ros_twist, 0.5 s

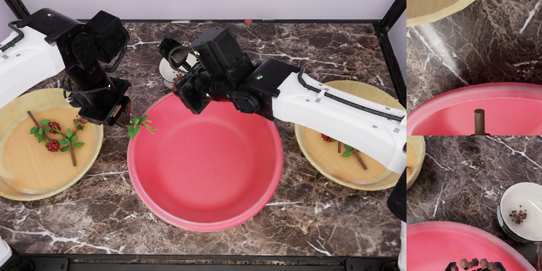R 380 59 166, 45 61 -65, 80 -59 0, 30. L 302 184 137, -12 -19 -97, 93 -37 -4, 6. Camera -2 2 706, 44 1 -90, 1 -100 -1

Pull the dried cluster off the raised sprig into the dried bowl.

right_twist: {linear: {x: 0.194, y: -0.004, z: -0.084}, angular: {x: 0.02, y: -0.02, z: -0.27}}
right_gripper: {position: 0.029}
left_twist: {linear: {x: -0.031, y: -0.164, z: -0.008}, angular: {x: 0.12, y: -0.31, z: -0.56}}
left_gripper: {position: 0.000}
